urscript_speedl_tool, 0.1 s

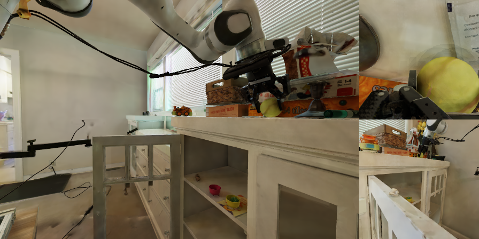R 301 -19 483, 39 91 15, -56 11 82, 66. Camera 394, 0 3 100, 100 0 0

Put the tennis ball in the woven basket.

speedl(in_tool([0.000, 0.000, 0.000, 0.00, 0.00, 0.00]), a=5)
rq_move(183)
